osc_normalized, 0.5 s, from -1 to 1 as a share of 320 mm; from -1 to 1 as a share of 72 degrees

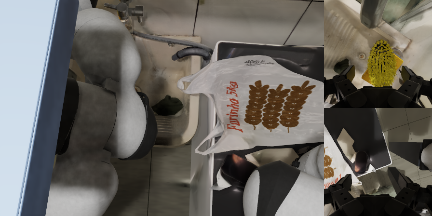R 329 -230 648, -3 0 -100, -100 -1 3, 85. L 627 445 454, 2 3 -100, 63 77 3, 85. Camera 154 -11 1405, 31 12 -94, 36 -93 0

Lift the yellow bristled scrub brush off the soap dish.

[0.000, 0.000, 0.000, 0.000, 0.000, 0.000, -1.00, 0.019, 0.006, -0.149, -0.003, 0.000, -0.010, -0.99]
